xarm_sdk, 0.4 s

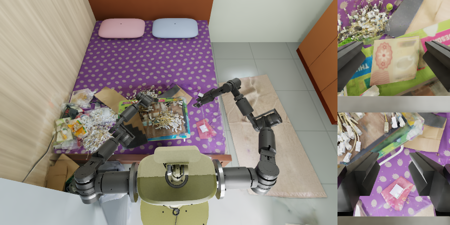R 593 -193 158, 27 39 -88, 85 -52 4, 38. L 726 161 25, 49 -15 -86, -30 -95 0, 72. Camera -135 26 1299, 50 -1 -87, -3 -100 -1
right.set_servo_cartesian([592.7, -193.2, 158.2, 177.6, -28.4, 59.8])
right.set_gripper_position(417)
left.set_servo_cartesian([726.1, 160.8, 25.0, -179.9, -31.0, -17.5])
left.set_gripper_position(789)

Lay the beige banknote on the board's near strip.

right.set_servo_cartesian([591.4, -190.7, 157.3, 177.7, -28.3, 59.9])
right.set_gripper_position(436)
left.set_servo_cartesian([726.5, 156.4, 22.9, -180.3, -31.6, -18.1])
left.set_gripper_position(734)
